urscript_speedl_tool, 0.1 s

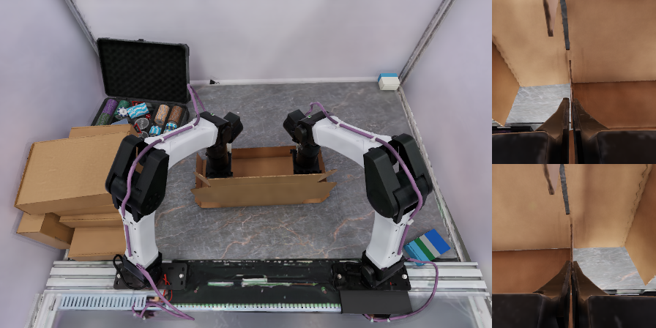R 151 798 369, 0 100 -6, 100 0 -3, 1. L -104 796 362, -2 99 -11, 100 2 0, 1. Camera 852, -3 87 49, 100 3 0

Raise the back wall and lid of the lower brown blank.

speedl(in_tool([-0.003, -0.004, -0.001, 0.00, 0.00, 0.00]), a=5) # right
rq_move(255) # right
speedl(in_tool([-0.007, -0.002, 0.001, 0.00, 0.00, 0.00]), a=5) # left
rq_move(255) # left
